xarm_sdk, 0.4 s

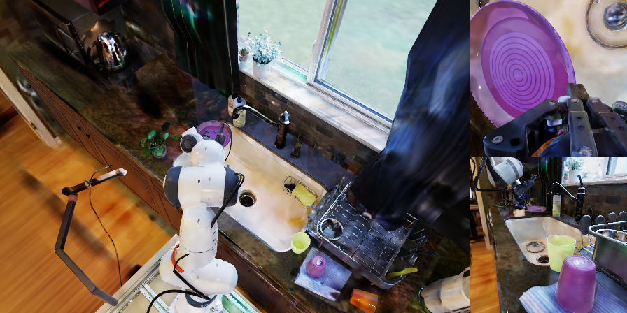R 459 431 86, 46 25 -85, -76 -38 -52, 3. Camera -128 -277 1429, 40 36 -84, 67 -74 0
arm.set_servo_cartesian([458.7, 431.5, 85.8, -148.4, 0.8, -63.3])
arm.set_gripper_position(27)

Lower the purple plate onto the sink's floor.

arm.set_servo_cartesian([440.9, 358.5, 90.8, -148.1, -0.1, -88.5])
arm.set_gripper_position(0)
